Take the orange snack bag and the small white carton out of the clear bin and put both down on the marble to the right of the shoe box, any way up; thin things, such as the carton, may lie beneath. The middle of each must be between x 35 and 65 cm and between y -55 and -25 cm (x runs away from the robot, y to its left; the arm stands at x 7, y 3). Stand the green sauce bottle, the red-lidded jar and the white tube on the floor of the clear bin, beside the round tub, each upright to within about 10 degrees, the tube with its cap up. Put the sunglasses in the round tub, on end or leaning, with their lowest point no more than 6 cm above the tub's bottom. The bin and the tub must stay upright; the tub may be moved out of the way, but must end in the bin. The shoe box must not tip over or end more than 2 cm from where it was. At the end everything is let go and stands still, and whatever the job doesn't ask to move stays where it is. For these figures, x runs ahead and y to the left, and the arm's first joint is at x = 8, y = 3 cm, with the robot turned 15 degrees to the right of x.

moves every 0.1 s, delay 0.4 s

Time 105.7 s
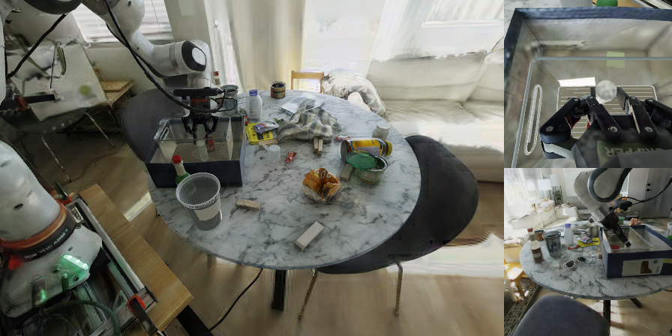C542 R445624422496579438400499505042e402500379

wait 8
R500488501500500500510
R500476501500500500510
R500456498500500500508
R499441495
R497441483504500501500
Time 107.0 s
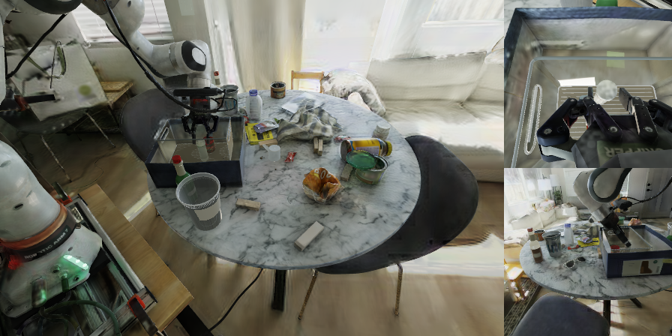C542 R445624422496579438400499505047e402499378

R495449472509499501500
R492464457513499502500
R489477447517499502500
R488486447517499503500
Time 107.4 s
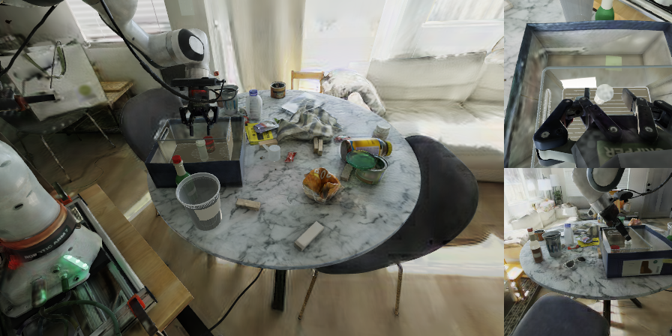C542 R446614423497580440400501506056e400495374

R485489446518498503500
R484489446520498502500
R484490452519498502500
R484489451520498501500
